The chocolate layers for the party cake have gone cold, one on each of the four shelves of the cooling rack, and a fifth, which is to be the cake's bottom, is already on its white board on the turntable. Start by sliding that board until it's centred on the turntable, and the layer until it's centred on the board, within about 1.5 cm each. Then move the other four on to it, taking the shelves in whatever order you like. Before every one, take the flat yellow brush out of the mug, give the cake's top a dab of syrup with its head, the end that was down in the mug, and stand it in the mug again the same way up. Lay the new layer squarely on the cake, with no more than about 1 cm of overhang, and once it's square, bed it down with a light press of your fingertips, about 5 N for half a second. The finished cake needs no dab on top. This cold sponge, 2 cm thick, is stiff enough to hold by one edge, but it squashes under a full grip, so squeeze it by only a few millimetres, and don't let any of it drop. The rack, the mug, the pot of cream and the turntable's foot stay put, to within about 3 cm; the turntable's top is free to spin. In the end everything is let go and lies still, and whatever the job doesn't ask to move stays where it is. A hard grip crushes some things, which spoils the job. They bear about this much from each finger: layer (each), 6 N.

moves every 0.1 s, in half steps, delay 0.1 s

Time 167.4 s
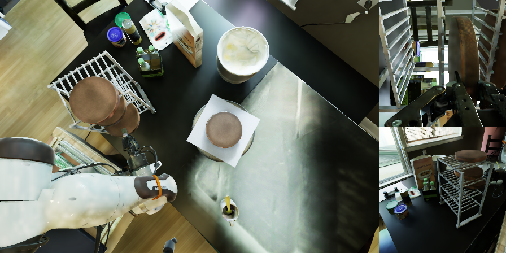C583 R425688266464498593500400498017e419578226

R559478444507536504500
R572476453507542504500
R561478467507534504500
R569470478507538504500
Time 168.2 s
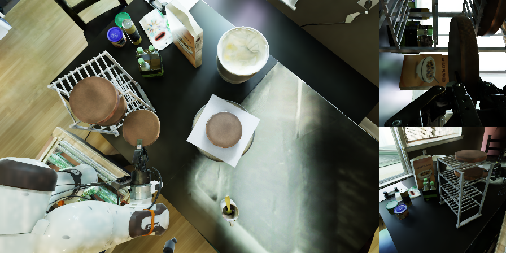C583 R444685257500497600498400497017e417575218

R574470498502534505500
R580472501502534505500
R586474502501536507500
R586478506501534507500
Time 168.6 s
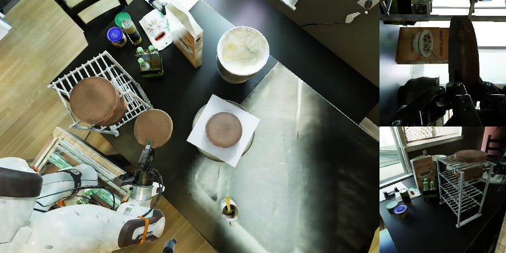C583 R456682257520498598497400498017e413572217

R589482510501532507500
R592486512501530507500
R598490513499532506500
R576492513502522505500
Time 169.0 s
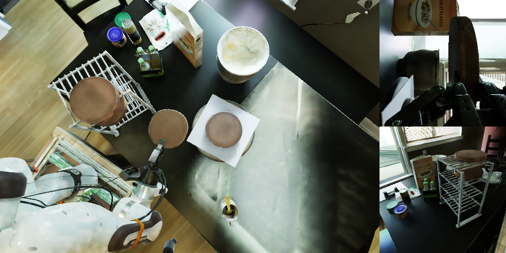C583 R470681257538499593498400500017e410569217

R576496513502520505500
R584500510502520505500
R600504509500524504500
R584502510500518504500
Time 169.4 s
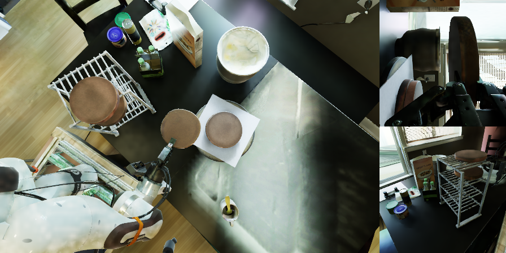C583 R481681258550500587499400501017e409569219

R589506514500516504500
R594510513502516505500
R607514512502520505500
R589516514502514505500
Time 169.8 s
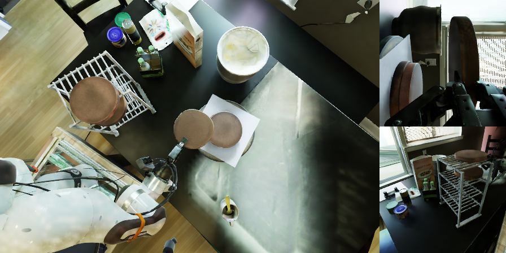C583 R492680258559501581499400502017e409569221

R590524515500514504500
R597530516500514504500
R607534514499516506500
R586530515500512504500
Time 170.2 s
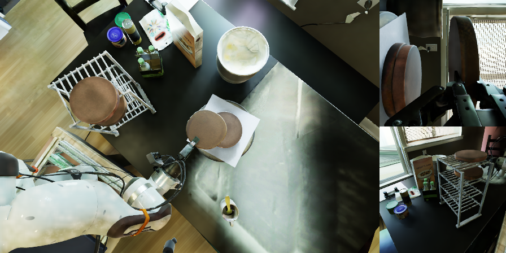C583 R504681259567502574500400503017e411571223

R580538519499508506500
R572544517498506508500
R569548514497504510500
R562544515498502508500
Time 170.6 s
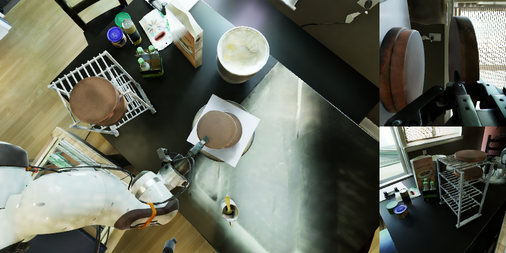C583 R512684259571506571503400505017e413573226

R553544515498500508500
R544542515498500508500
R539542515498498508500
R535540515498498508500
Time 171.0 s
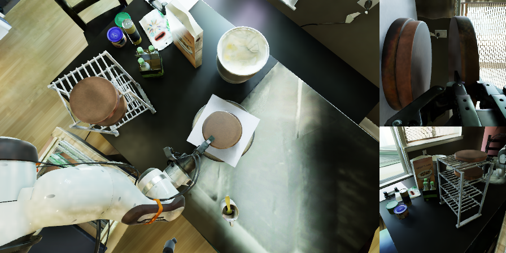C583 R517688260571509570505400508017e415575227

R533538514498498508500
R531536515498498508500
R531536515499498506500
R526532515499496506500
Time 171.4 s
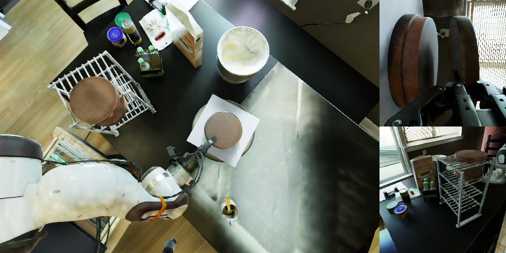C583 R519690260571513569508401510017e416577228

R524528514
R520524514
R518522513
R515520514
